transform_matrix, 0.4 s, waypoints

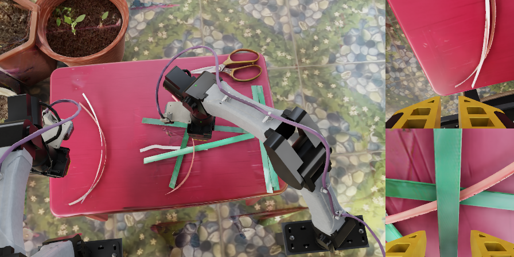R 312 -26 23, -1 -1 -100, 98 -22 0, 35. L 211 326 132, 0 0 -100, -29 -96 0, 11. Camera 0 27 1013, 30 -3 -95, -9 -100 0
right matrix: 0.220 0.976 -0.007 0.312 0.975 -0.220 -0.011 -0.026 -0.012 -0.004 -1.000 0.023; gripper: 0.035
left matrix: 0.958 -0.285 0.003 0.211 -0.285 -0.958 -0.004 0.326 0.004 0.003 -1.000 0.132; gripper: 0.011

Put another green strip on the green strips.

right matrix: 0.233 0.973 -0.007 0.313 0.973 -0.233 -0.005 -0.026 -0.007 -0.005 -1.000 0.022; gripper: 0.036
left matrix: 0.958 -0.285 0.003 0.211 -0.285 -0.958 -0.002 0.326 0.003 0.002 -1.000 0.132; gripper: 0.010
